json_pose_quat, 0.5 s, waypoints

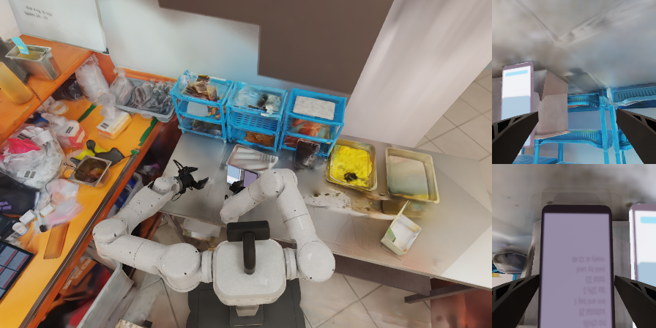R 478 -32 97, 79 -36 -49, 41 91 0, 74. L 532 215 119, 61 -59 -53, 69 72 1, 89. Camera -191 24 1314, 54 -3 -84, -4 -100 1
{"right": {"position": [0.478, -0.032, 0.097], "rotation": [0.492, 0.182, 0.845, -0.109], "gripper": 0.074}, "left": {"position": [0.532, 0.215, 0.119], "rotation": [0.452, 0.329, 0.810, -0.180], "gripper": 0.089}}

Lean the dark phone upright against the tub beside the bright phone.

{"right": {"position": [0.488, -0.034, 0.091], "rotation": [0.493, 0.187, 0.842, -0.111], "gripper": 0.090}, "left": {"rotation": [0.453, 0.329, 0.810, -0.178], "gripper": 0.090}}
